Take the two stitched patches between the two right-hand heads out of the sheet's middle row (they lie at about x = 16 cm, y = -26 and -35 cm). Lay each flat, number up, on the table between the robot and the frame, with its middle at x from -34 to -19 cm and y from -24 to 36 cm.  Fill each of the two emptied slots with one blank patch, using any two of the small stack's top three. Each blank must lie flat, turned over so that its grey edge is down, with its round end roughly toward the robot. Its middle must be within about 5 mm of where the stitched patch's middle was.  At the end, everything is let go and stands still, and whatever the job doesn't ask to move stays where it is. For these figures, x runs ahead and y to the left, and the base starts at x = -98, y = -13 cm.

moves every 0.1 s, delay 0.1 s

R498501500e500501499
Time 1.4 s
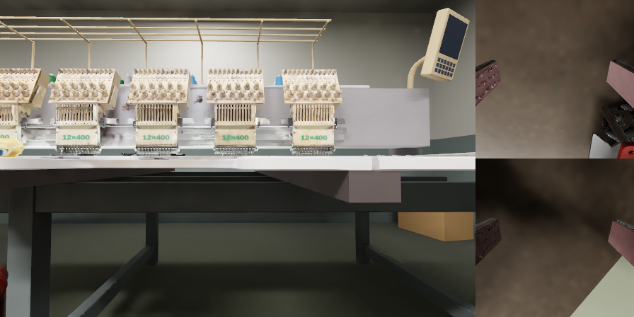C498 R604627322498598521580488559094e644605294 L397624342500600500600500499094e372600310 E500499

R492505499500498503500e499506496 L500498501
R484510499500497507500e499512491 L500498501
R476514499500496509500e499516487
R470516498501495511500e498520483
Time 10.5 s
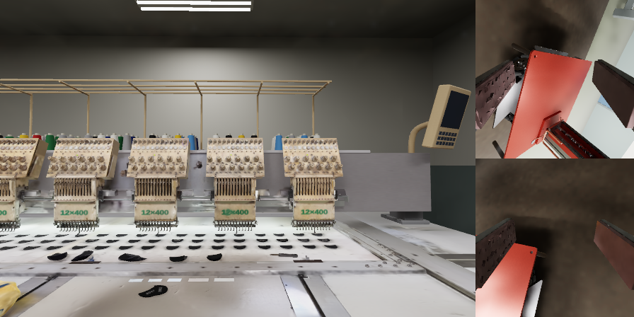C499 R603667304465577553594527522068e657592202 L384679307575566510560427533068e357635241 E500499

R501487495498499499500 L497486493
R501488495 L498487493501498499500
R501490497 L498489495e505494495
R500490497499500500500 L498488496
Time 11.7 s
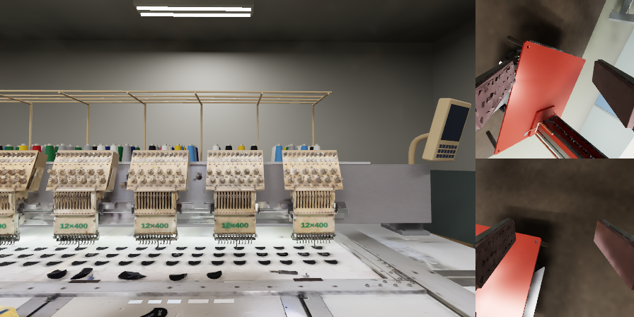C498 R605663293467581549594526522068e657582197 L383673299574567511560428535068e359629234 E500499

R500490497 L498488497500500501500
R500490497 L498487497
R501489496499500499500 L498487497500500501500
R501487496 L498485497499500502500
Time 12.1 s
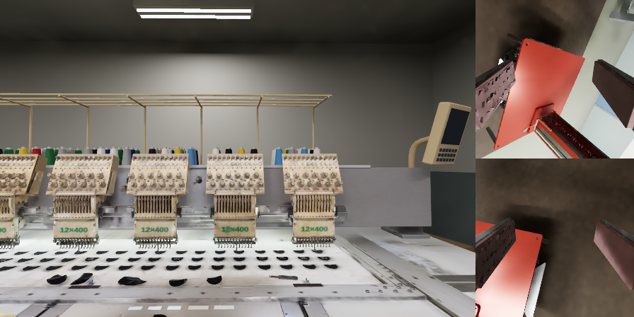C499 R609667294468582547594525522068e662585199 L386677300573567510561429535068e362633235 E500499

R501487496498499499500 L498485497
R501490496 L498487498
R500490496 L498487498e503491501
R500489496499500499500 L498487497500500501500e504489500
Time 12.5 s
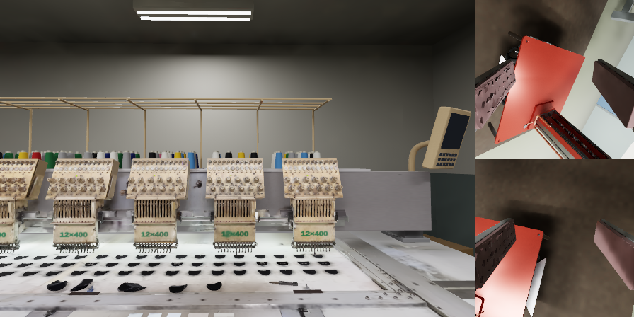C499 R609667293468583545594525522068e661582200 L384676299572569509562431536068e362631235 E500499

R501487496498499499500e503482503 L498485497499500502500
R501487496 L498484497
R500490497 L498487498
R501490497499500500500 L498488498500500501500
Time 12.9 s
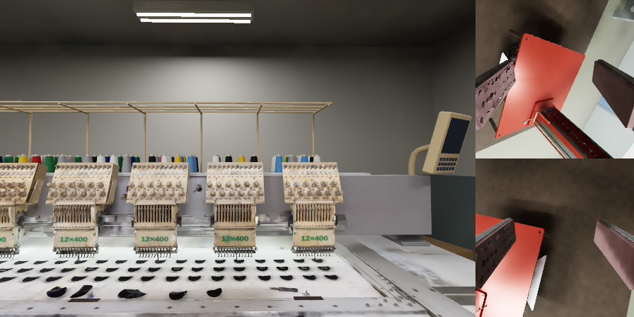C499 R606675291468585543594524523068e660588201 L381682298571570509563431536068e360637235 E500499

R501489496498500499500 L498487497
R501487496 L498485497499500501500
R501487496499499499500 L498485497
R500490497 L498488497500500501500
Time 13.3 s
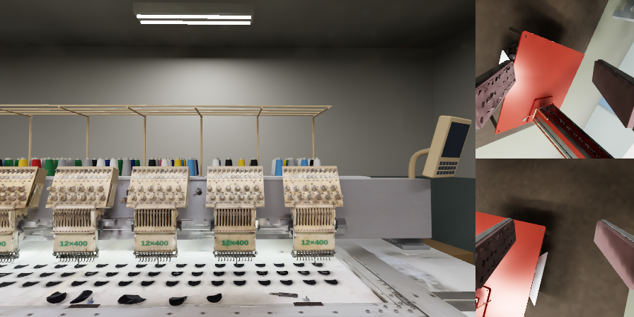C499 R610669291468585541594524523068e664581202 L384676297570571509564433537068e363631234 E500499

R500490497499499500500 L498487497
R501489496498500499500 L498486497500500502500
R501487495 L498485497
R500487496499499499500 L498485497e504487501
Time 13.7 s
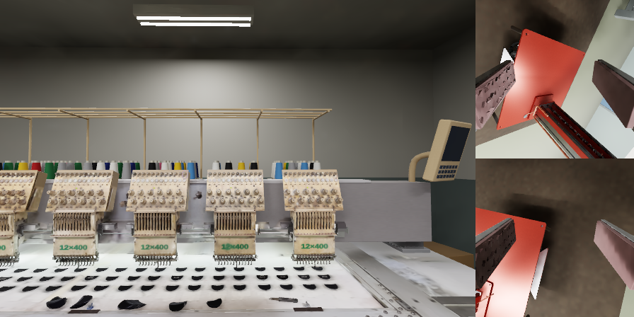C498 R611669287469587539595523523068e664580200 L383675294568573508566434537067e363631232 E500499

R500490497 L498488498499500501500e503494503
R501490497499500499500 L498487498
R501490495498500499500 L498486497
R501487496 L498485497500500501500
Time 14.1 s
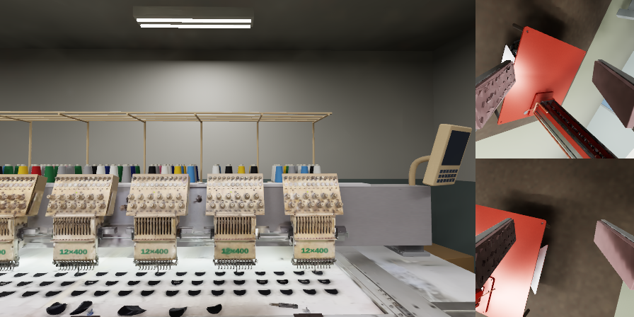C498 R611671286470588537595522524068e664579202 L381675293567574507566436538067e364631232 E500499

R501488496499499499500 L498486497499500502500
R500489497 L498487498
R500494499 L499493499
Re504496504 L499498500e502503501
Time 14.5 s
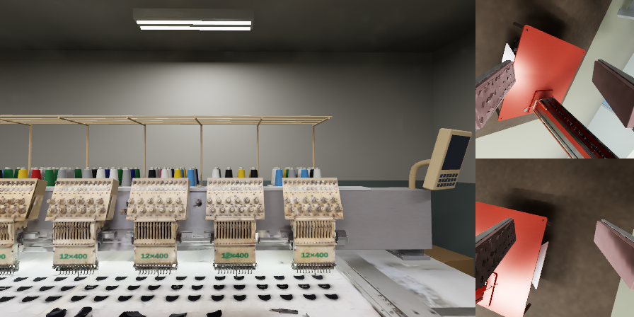C497 R608670290470589536594522524068e661578207 L378674298566575507567437538067e361630237 E500499

Re504497504
Re504497504
Re504497504
R502499500498500500500e503498505
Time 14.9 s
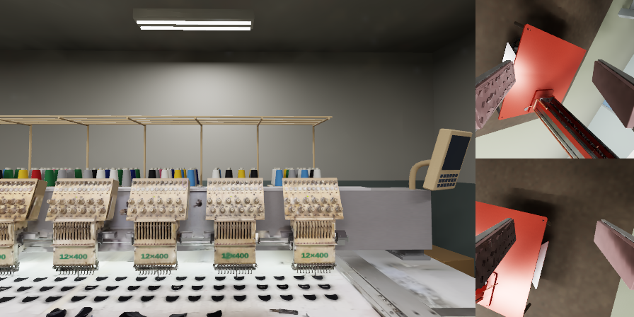C497 R608671290470589536594522524068e662577209 L378674297566575506568437538067e361630237 E500499

R509498500496499498500e509493513
R518496501494497496500e515487522
R524491503491496495500e519480532
R528485506488495494500e522474542
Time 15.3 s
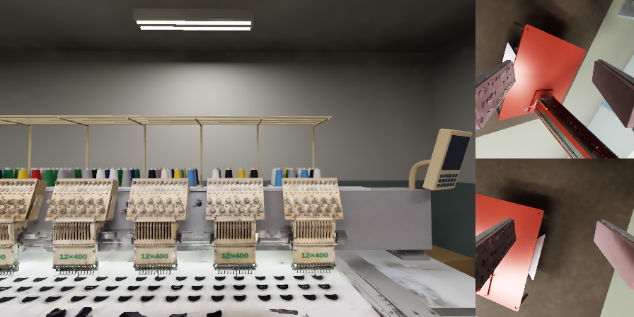C497 R614669290473593526595520525068e667571218 L377674298566575506568437538067e361630238 E500499

R529478509487494493500e520468550
R527470512487494492500e517461555
R521462514487493491500e511457559
R514456514487493490500e504455561
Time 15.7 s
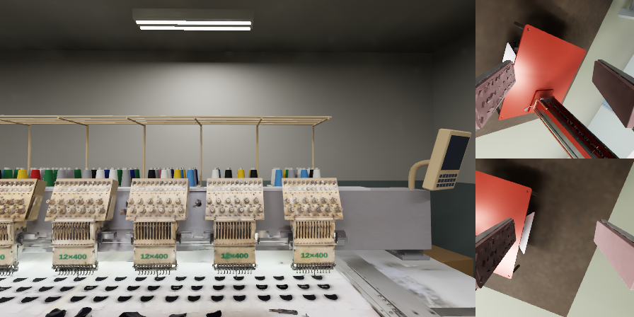C497 R626656296483598505594514530068e672557239 L377674298566575507568437538067e361630237 E500499

R507453512487493491500e496454560
R501450511488492491500e489455555
R495452508488492491500e484459551
R491456506490493492500e481465544
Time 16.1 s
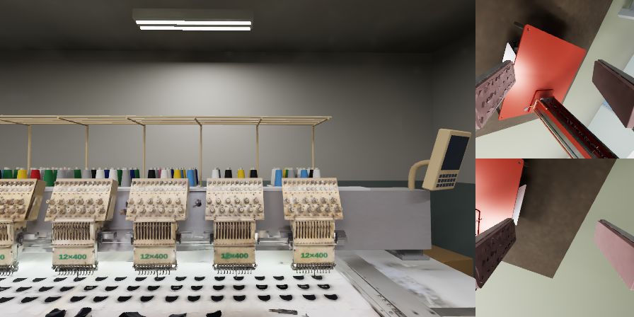C497 R626635300497599485592508538068e670539262 L377674297566575507568437538067e361630237 E500499

R490464503492494493500e482472533
R491472501494495495500e484478524
R494484500497497497500e490487512
R498494500e497495504
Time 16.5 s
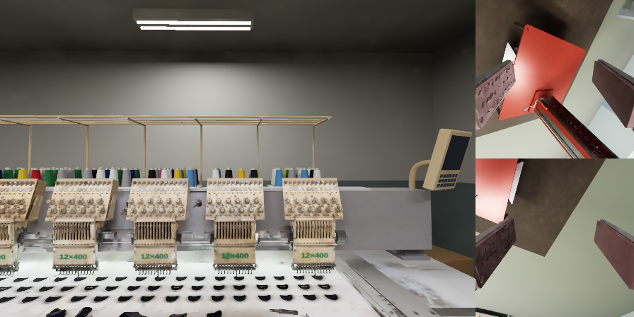C497 R623624301506597476590505544068e664530274 L377674297566575507568437539067e361630237 E500499

hold
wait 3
L499498500e499499499
L493495500500499502500e493495498
L486491500499499503500e484489497
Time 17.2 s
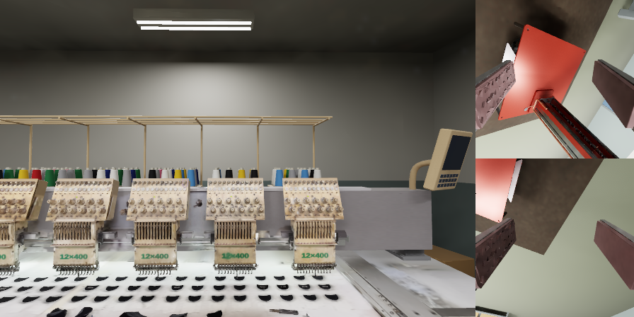C497 R623623301507597476590505544068e663529274 L377673298565575507568437539067e359628237 E500499

L481486500498500504500e476482498
L476481501497500506500e471476498
L474477503497499507500e467470500
L475472504496500507500e464464501
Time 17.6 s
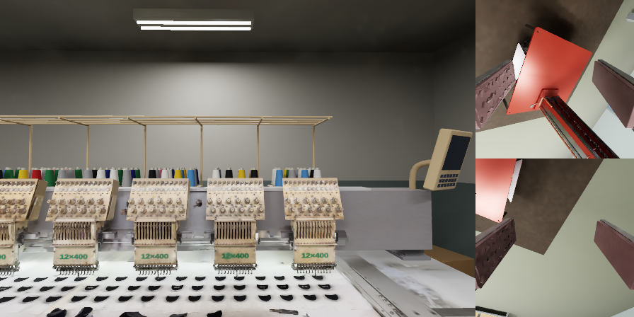C497 R623623301507597476590505544068e663529274 L367666298559581505572445542067e348619237 E500499

L478468504495501507500e462457505
L482465506495501508500e464452508
L487464507494502508500e467448513
L493464508493503508500e470444519
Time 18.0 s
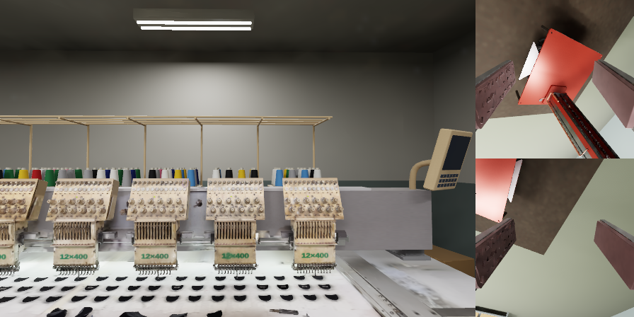C497 R623623301507597476590505544068e663529274 L359651301550587497578457545067e333600240 E500499

L500465508492503508500e475442523
L508466507491503507500e481442527
L514469506491503507500e487442531
L519473504490504506500e494446534
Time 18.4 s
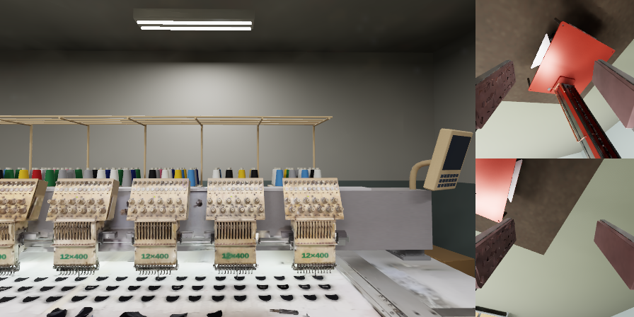C497 R623623301507597476590505544068e663529274 L361636304540590485583471547067e324576252 E500499

L523477500489504506500e500449538
L526481500489503507500e505454538
L527485498489503506500e509458538
L526487496490503505500e512465535
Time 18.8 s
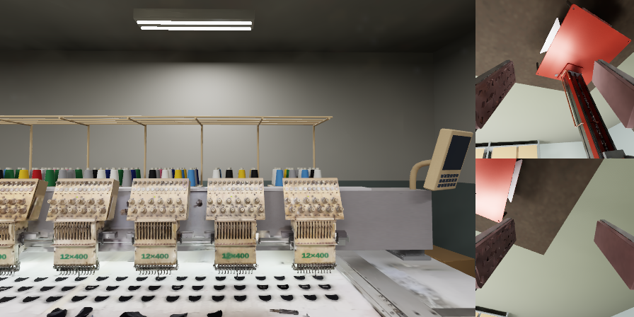C497 R623623301507597476590505544068e663529274 L372628305531590468587487547067e325556267 E500499

L525491494491502505500e514472531
L522493494492502505500e514477527
L518495494494502503500e512483522
L513497495495501502500e510488515
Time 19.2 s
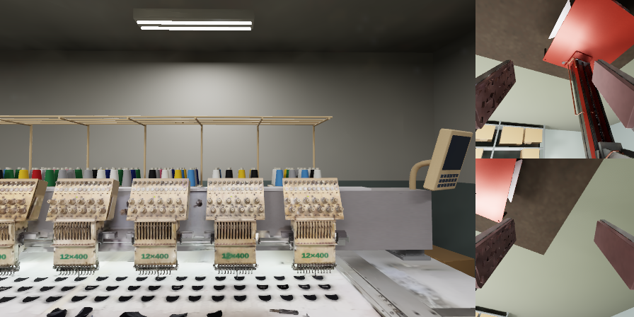C497 R623623301507597476590505544068e663529274 L382624303524587457589497545067e330546279 E500499

L507498497497500502500e506493509
L502500499e502497503
hold
hold
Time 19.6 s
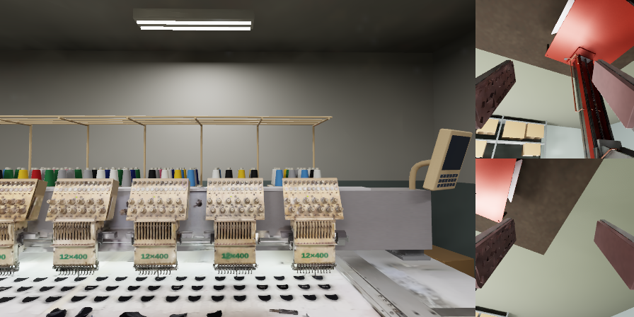C497 R623623301507597476590505544068e663529275 L383624302523586455589500545067e332543282 E500501

hold
hold
E500765
E500765
E500719
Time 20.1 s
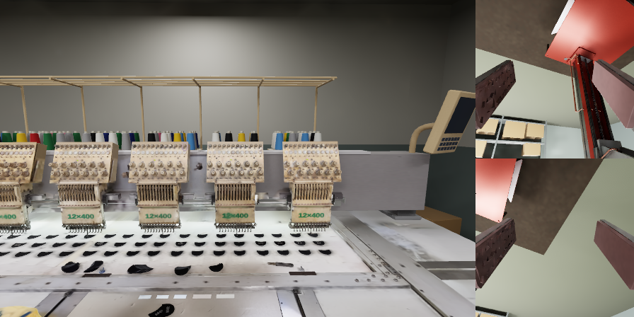C508 R626626298507597476590505544068e666531272 L386626298523586455589500545067e335545278 E500519

E500648
E500577
E500520
hold
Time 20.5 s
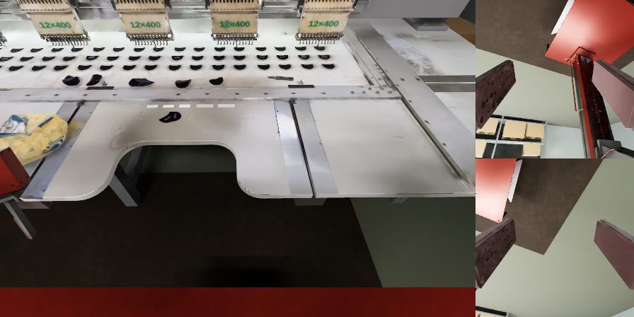C551 R629612284506597476591505542068e669517257 L389612289522586454590500544067e338532270 E500551

hold
B505499500
B510498500
B515497501
B518496502
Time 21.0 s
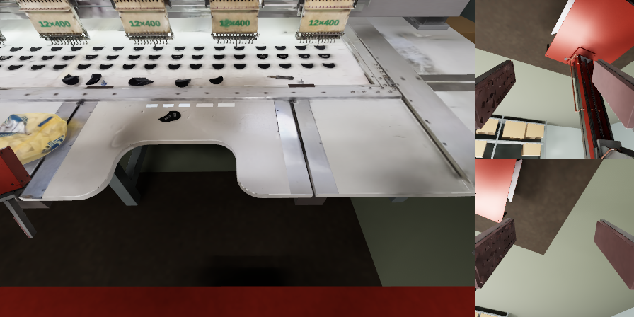C551 R629612285506597476591505542068e669517258 L390612290522586454590500544067e338531271 E500552

B518496502
B518496502
B518496502
B518496502
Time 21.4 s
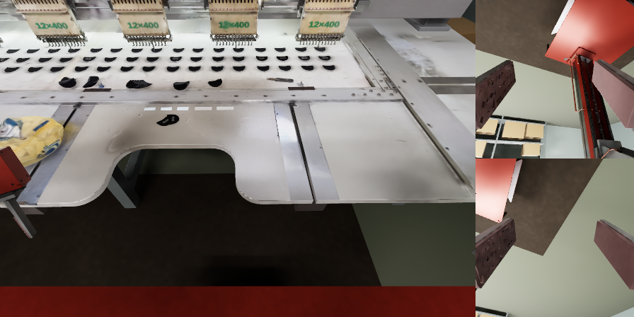C551 R625615287507597476590505543068e665521261 L386616289522586454590500545067e334535270 E500552

B518496502
B518496502
B518495502
B518495502
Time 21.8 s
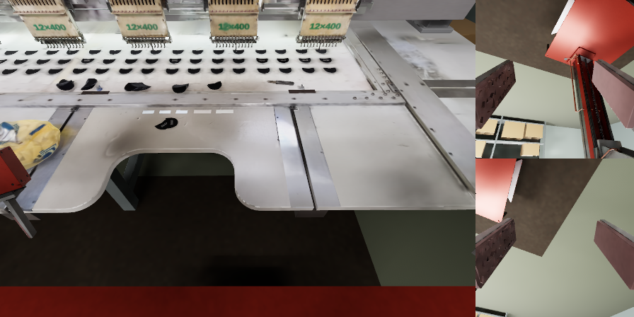C551 R626614288507597476590505544068e667520261 L387615289523586455589500545067e336534269 E500552

B518495502
B518496502
B518496502
B518496502
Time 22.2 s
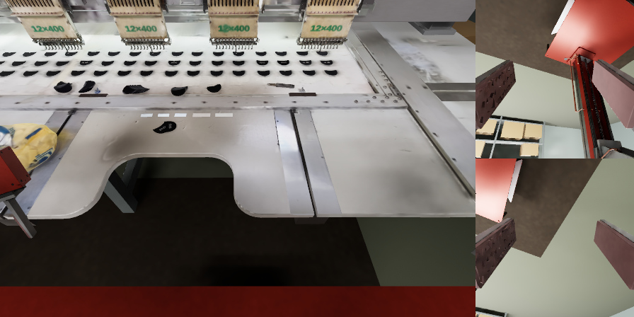C551 R626616288506597476590505543068e666522261 L386616290522586454590500544067e335536271 E500552

B518496503
B518496502
B518496502
B518495502
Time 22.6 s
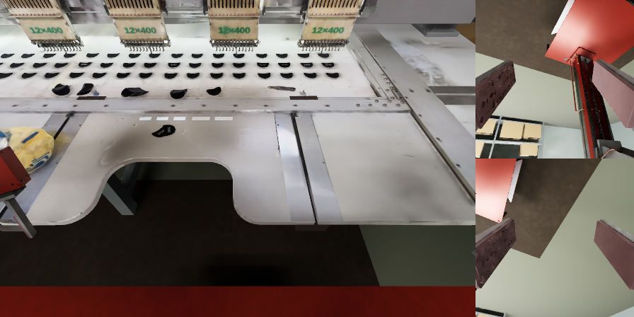C551 R624618287506597476590505543068e664524260 L385618290522586454590500544067e333538270 E500552

B518495503
B519495503
B519496502
B519496502
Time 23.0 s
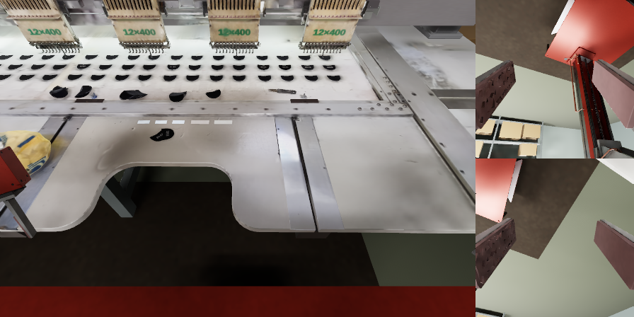C551 R624616286506597476590505543068e664522259 L385617288522586454590500544067e333536269 E500552

B518496502
B518496502
B518496502
B518495502
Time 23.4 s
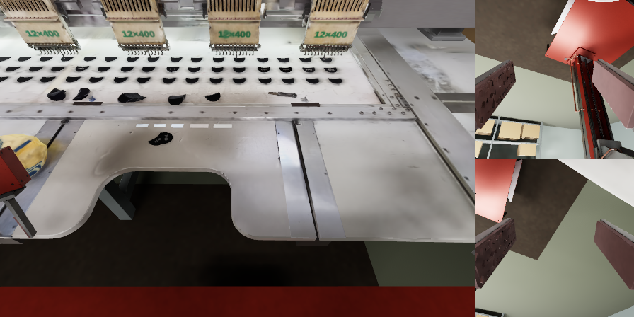C551 R624614285506597476590505543068e664520258 L385615289522586454590500544067e333534270 E500552

B518495502
B518495503
B518496503
B518496502
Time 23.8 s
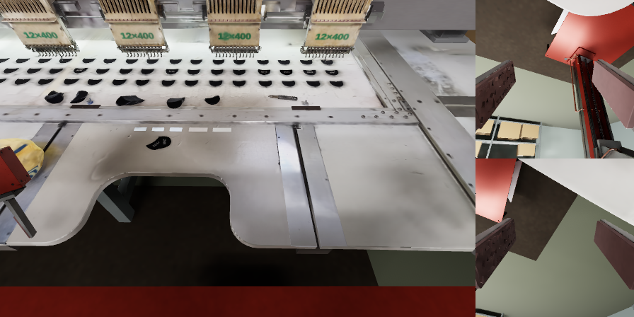C552 R625614286506597476590505543068e665519260 L386614289522586454590500544067e334533269 E500552

B518496502
B518496502
B518496502
B518495503
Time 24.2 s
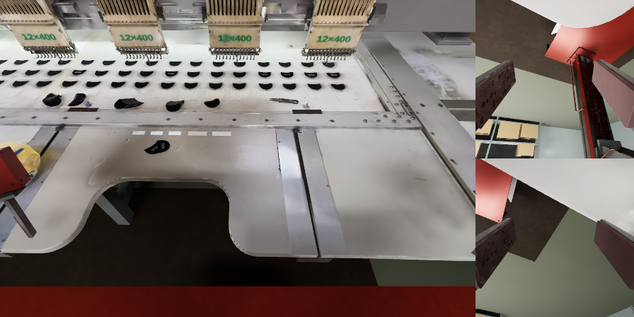C552 R627617289506597476590505543068e667523263 L388618292522586454590500544067e336537272 E500552

B518495503
B518495502
B518496502
B518496502
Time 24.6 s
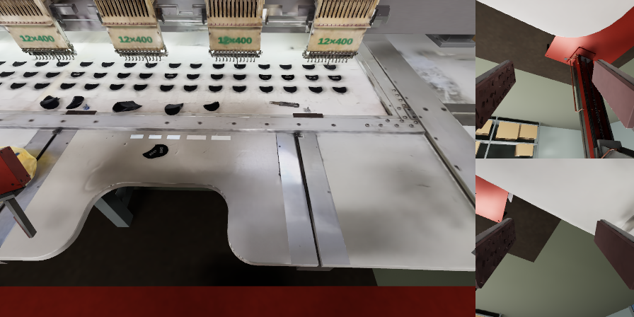C551 R626615288506597476590505543068e666521261 L387616291522586454590500544067e335535271 E500552

B518496502
B518496502
B518496502
B518495502
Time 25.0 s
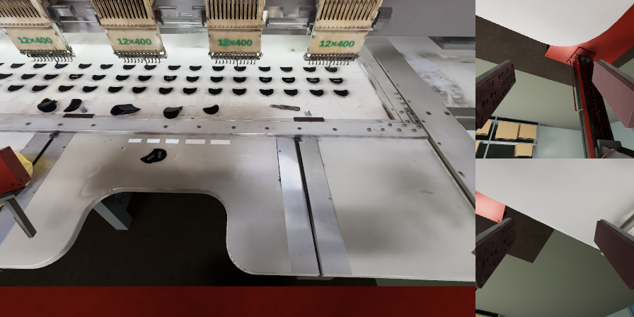C551 R623616291506597476590505543068e663522265 L384617294522586454590500544067e332536274 E500552

B518495502
B518495502
B519496503
B519496503
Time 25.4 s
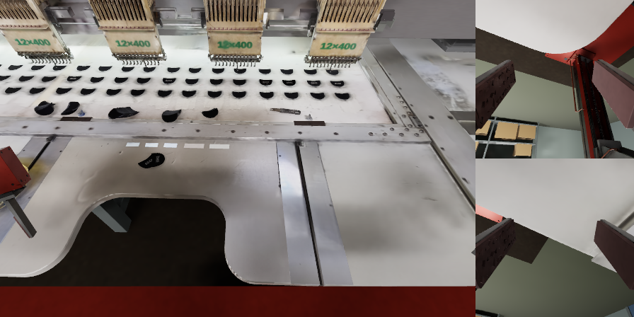C551 R629615291507597476590505544068e669521264 L389616292523586455589500545067e338535272 E500552

B519496502
B518496502
B518495502
B518495502
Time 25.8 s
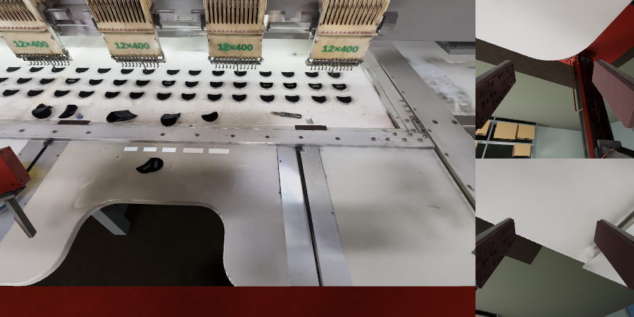C552 R625616288506597476590505543068e664522261 L385617292522586454590500544067e333536272 E500552

B518495502
B518496503
B518496502
B518496502
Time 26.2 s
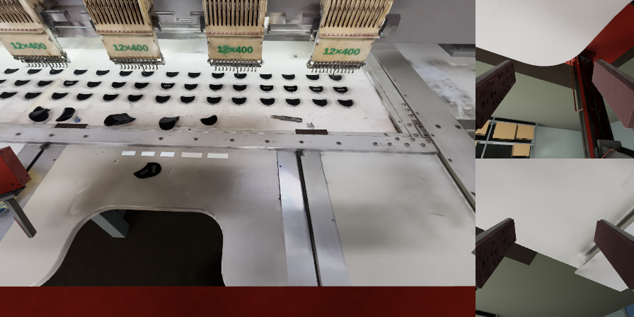C550 R625616288507597476590505544068e666522262 L386617289523586455589500545067e334536269 E500552

B518496502
B518496502
B518495503
B518495503
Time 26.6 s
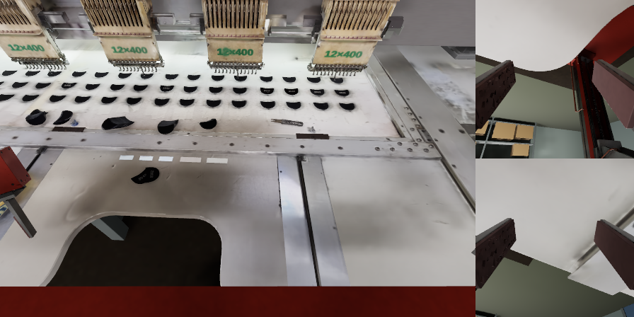C551 R625615287507597476590505543068e665521260 L385616289522586455589500545067e334535269 E500552

B518495502
B518496502
B518496502
B518496502
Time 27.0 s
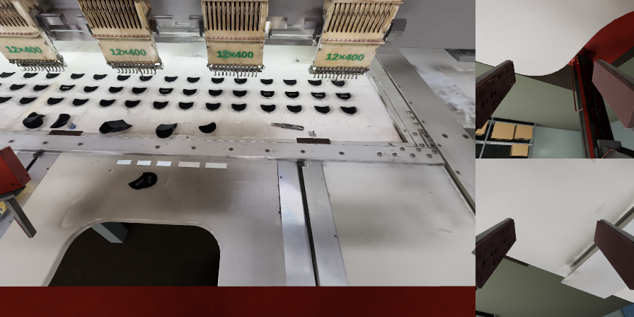C551 R626619289507597476590505544068e666525263 L387620291522586455589500545067e335539271 E500552

B518496502
B518495502
B518495503
B518495503
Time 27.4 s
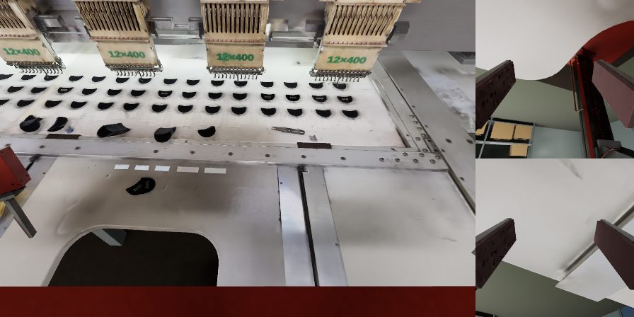C551 R622613289506597476590505543068e662519262 L383614293522586454590500544067e331533273 E500552

B518496502
B518496502
B518496502
B518496502
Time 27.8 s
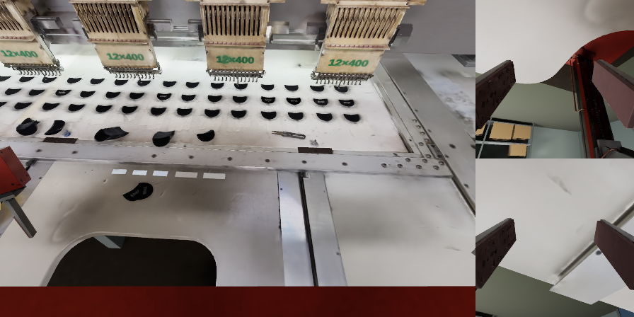C551 R622611287506597476590505542068e662516259 L383611291522586454590500544067e331530272 E500552

B518495502
B518495503
B519495503
B519496502
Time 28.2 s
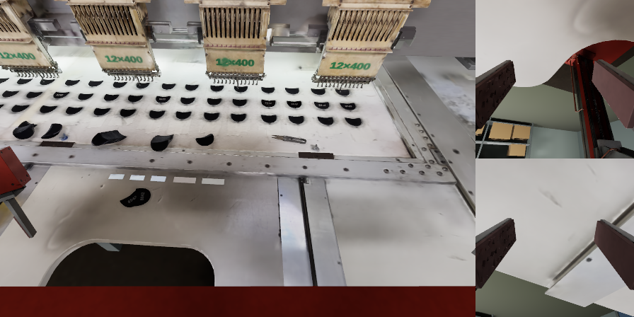C552 R626616287507597476590505544068e666522261 L387617289522586455589500545067e335536269 E500552

B519496502
B518496502
B518496502
B518495502
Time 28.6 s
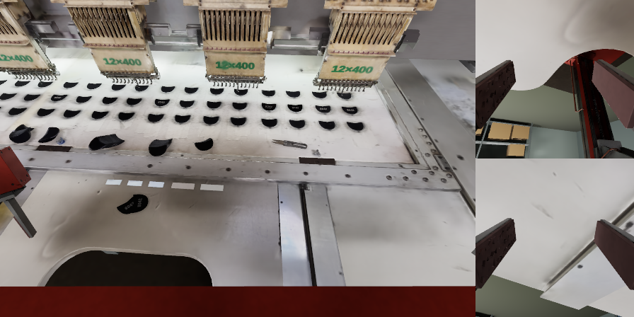C552 R630617287506597476590505543068e670523260 L391618290522586454590500544067e339537270 E500552

B518495502
B518495503
B518496503
B518496502
